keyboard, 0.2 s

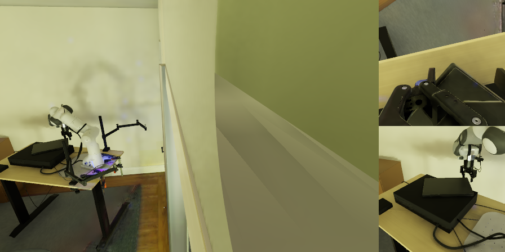R -1451 1146 2160, 4 100 -6, 93 -6 -37, 75. Camera 1154, 0 41 91, 100 0 0

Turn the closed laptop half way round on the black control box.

> d3 f2 s10 k1 l1
